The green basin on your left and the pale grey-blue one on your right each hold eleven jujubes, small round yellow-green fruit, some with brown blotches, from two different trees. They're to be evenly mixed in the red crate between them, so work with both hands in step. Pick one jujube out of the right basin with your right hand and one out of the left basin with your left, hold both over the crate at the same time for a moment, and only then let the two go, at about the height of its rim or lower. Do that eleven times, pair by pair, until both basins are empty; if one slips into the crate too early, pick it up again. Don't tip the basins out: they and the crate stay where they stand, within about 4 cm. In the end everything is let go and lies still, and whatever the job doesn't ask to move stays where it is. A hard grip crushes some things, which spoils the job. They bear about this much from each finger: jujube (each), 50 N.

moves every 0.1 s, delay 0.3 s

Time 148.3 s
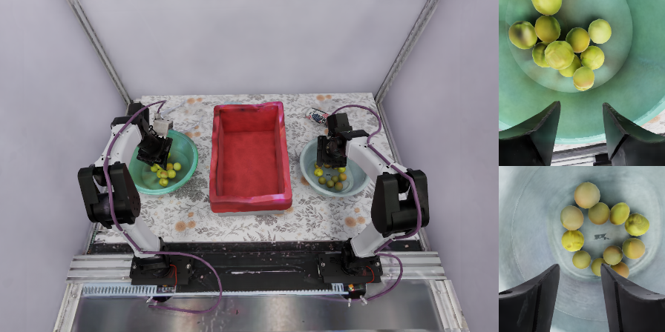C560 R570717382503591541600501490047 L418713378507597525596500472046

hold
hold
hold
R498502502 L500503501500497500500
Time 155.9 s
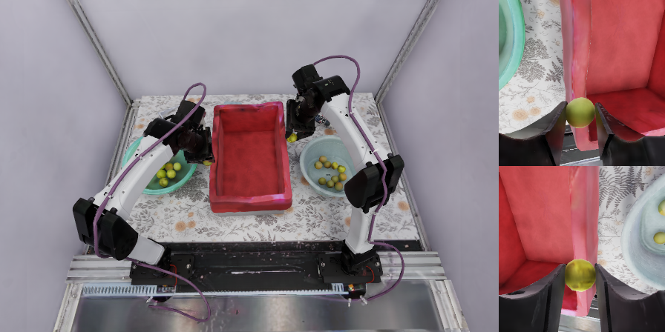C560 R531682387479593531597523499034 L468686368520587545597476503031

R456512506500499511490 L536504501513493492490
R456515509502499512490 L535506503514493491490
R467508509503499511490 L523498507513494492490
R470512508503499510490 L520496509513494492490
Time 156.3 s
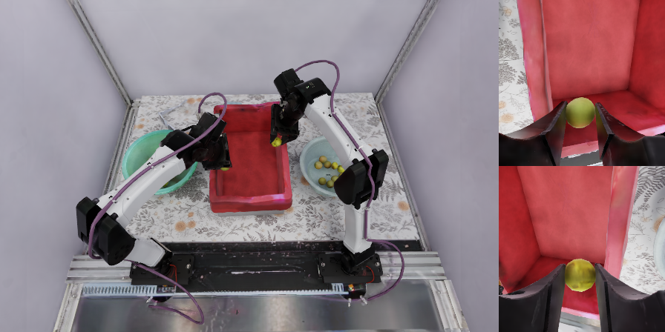C560 R519686385475594525596527498034 L481689364523584550596472503031

R473513509502499509490 L519493512514494492490
R473516508502499509490 L519497509513495493490
R477510507502498508490 L515493506511497494490
R479508506503498507490 L513490508509497494490
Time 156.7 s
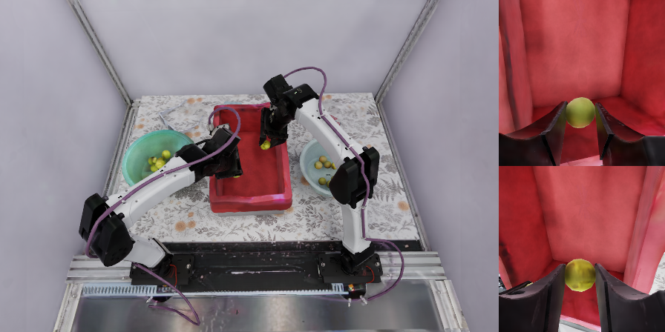C560 R511691386469592524595532499034 L489697363525580555595468504031

R481505506503499506490 L511490510508497495490
R482506505503499505490 L511492508507497497490
R483506504502499505490 L511495505506498498490
R485506504502499504490 L509498505506498499490
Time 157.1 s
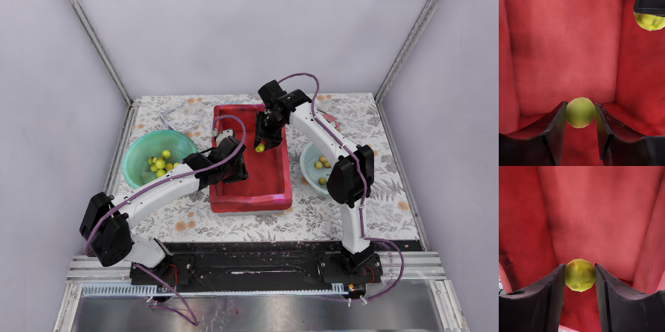C560 R507696387467591524594535499033 L493700362527577558594465504031

R487506505502499504490 L507500505505498500490
R487505505502499504490 L507500505505498500490
R487506504502499504490 L508499506505498500490
R489504503502499503490 L506497506504498500490
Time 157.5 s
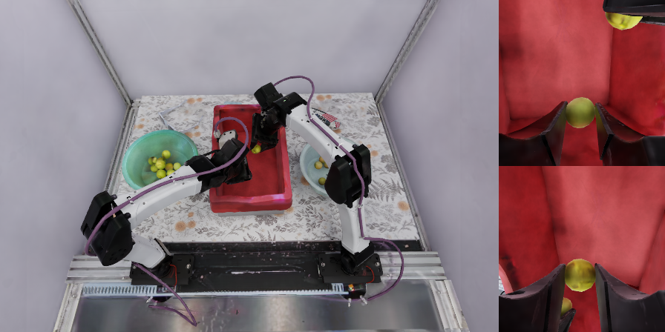C560 R504698387466591524593536499033 L496701362528575560593463503031

R491502503502499503490 L503495506504498500490
R493500504502499503490 L501493506504498500490
R494498504503499503490 L501491506505498499490
R494498504503500503490 L501491506505498500490
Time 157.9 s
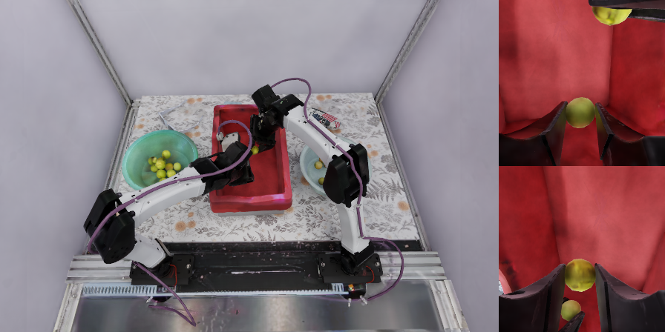C560 R502700387465591523593536499033 L498703362528575560593463503031

R494498504503500504490 L501491506505498500490
R495497503502500503490 L501492505504499500490
R496496502502499503490 L501492505503499499490
R497493501502499502490 L501493504
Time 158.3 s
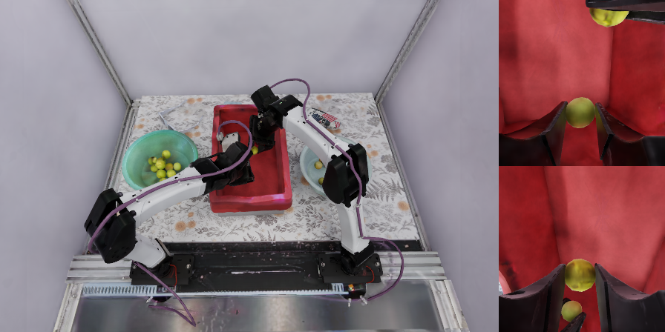C560 R502701387465591524593536499033 L498703362527574561593463504031

R497494500 L502494502
R499495499 L502494502
R499495498 L502495501
R500495499 L502495501
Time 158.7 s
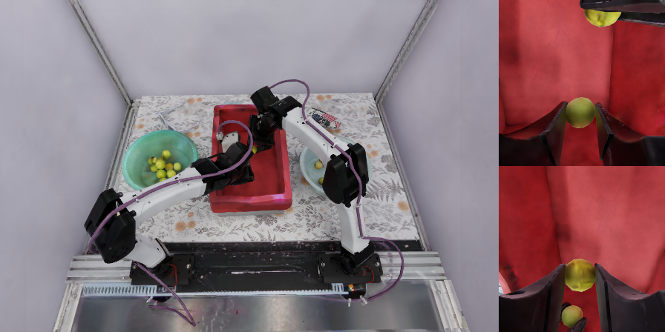C560 R501702388464590525593537499033 L497702363526573563593464504031

R501495499 L502495501
R501495499 L502495501
R501496499 L501495501
R501496499 L501497500
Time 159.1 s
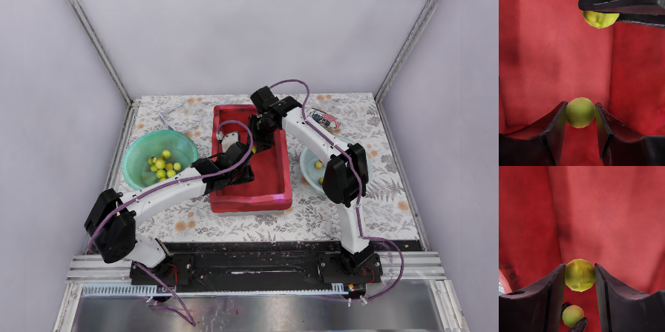C560 R500701388463590525593538500033 L497702363526573563593464504031

R501496500
R501496500
R501496500
R501496500
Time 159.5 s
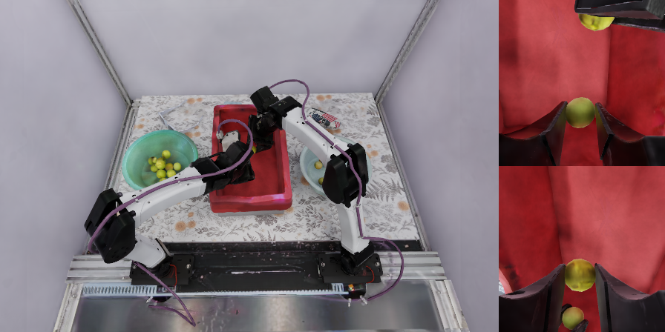C560 R500701388463590525592538500033 L498701364526573564593463504031

R501497500
R501498500
hold
hold
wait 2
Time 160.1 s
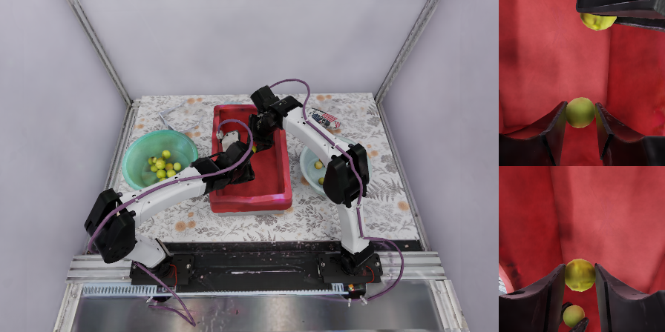C560 R500701388463589525592538500033 L498701364526573564593463504031

hold
hold
hold
hold
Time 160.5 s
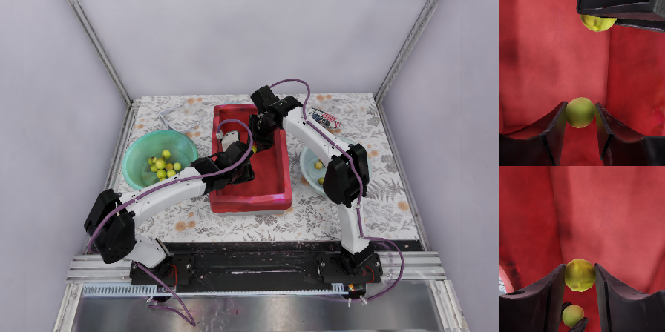C560 R500700388463589525592538500033 L498701364526572564593463504031

hold
R500501500500500500514 L500500500500500500520
R500501500500500500510 L500500499500500500520
R500501500500500500509 L500500500500500500518
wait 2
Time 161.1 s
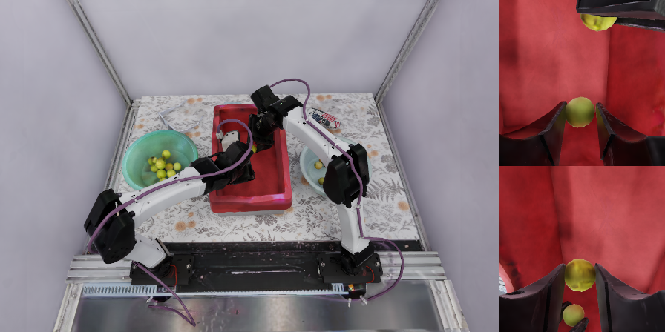C560 R500700388463589525592538500039 L498701364526572564593463504040

hold
hold
R506490500 L494490502
R513479501501500501500 L487479504
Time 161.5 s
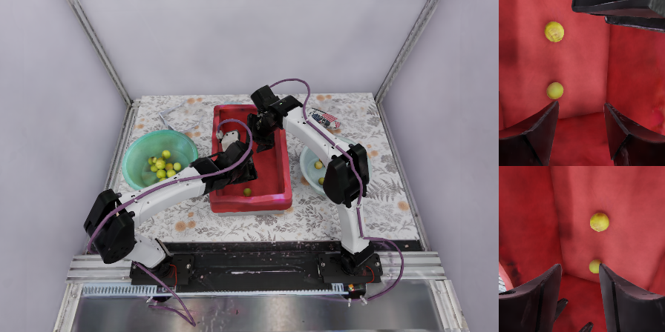C560 R500700388463589525592538500044 L498701364527572564593463504050

R525460501504495501500 L475461508499504503500
R535446501507489500500 L462449511498508506500
R544448501508485498500 L454457512497510509500
R547459498508483496500 L452473507495513512500
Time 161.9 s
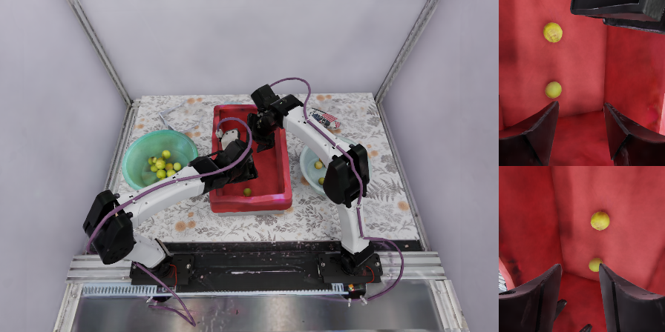C560 R501698387463589525592538502044 L498697364528572564592461503050

R536482493503486495500 L464497496493512512500
R535496491501485494500 L465508496492513513500
R536500494501485495500 L464510498492513512500
R543501496503483495500 L457507505494513511500
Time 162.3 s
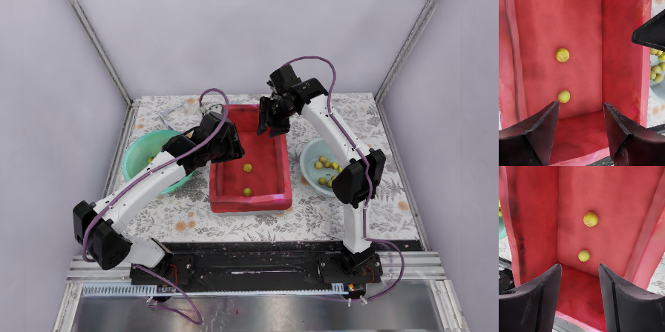C560 R512681391459586531591538515044 L486679371530570565593462498050

R548500497504483495500 L454505509495513510500
R549505495503482494500 L456509508495514510500
R546510495503481494500 L458512507494515509500
R544518494502481494500 L460517508494516509500
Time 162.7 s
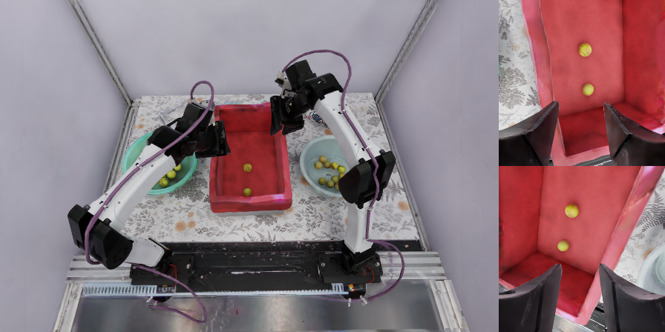C560 R523679391459586529590533529044 L475679373528575560595470492050

R543522493501481494500 L460522509493516509500
R541524494502481494500 L462527509493516509500
R539525496503481495500 L463529508493516508500
R536530496503480495500 L466532507494516508500
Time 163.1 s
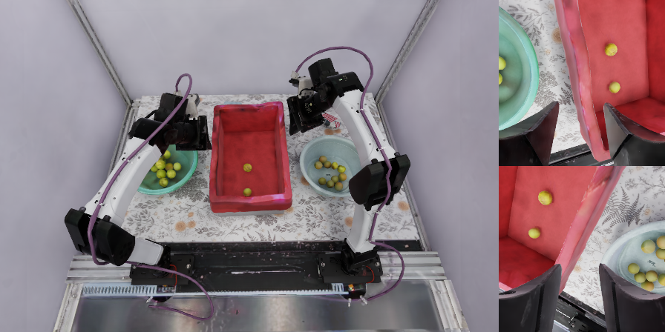C560 R538680391459587528586527543044 L460679377527578557596477485050

R534532498504480496500 L467534507494516507500
R532534500505481496500 L469538507494516507500
R530535501506481497500 L469543506493515507500
R530535502506481497500 L469547505493515507500
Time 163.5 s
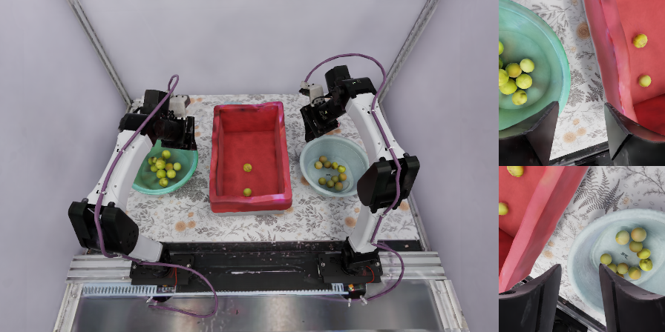C560 R550685390461589524581521555044 L449684380527581552596483477050

R530535503506481498500 L470549504493515506500
R530535503506481498500 L469550505493514506500
R530536502506481498500 L469549506494514505500
R529537502505481498500 L470549506494514505500
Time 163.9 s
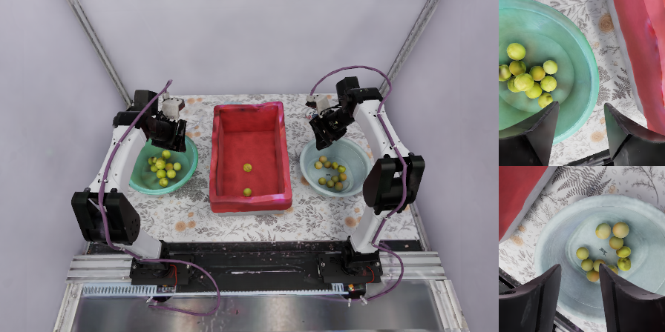C560 R562696389462590520571515569044 L438692383525585547594491466050

R527538502505481498500 L470549505494514505500
R517529502503485499500 L480540501495511503500
R514533501502486499500 L482538500495511502500
R512534501501488500500 L484535499495510501500
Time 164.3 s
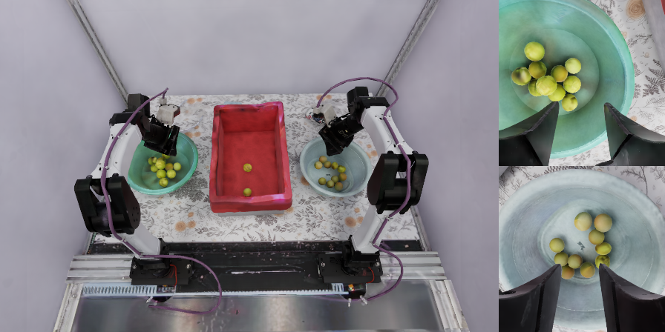C560 R572705389462591519559508580044 L428701386524588542590496457050

R512539500499489500500 L483536500494509501500
R510534499497492501500 L487532498494507500500
R506533500496494502500 L491529498494506499500
R503532498495495502500 L492524498495505499500
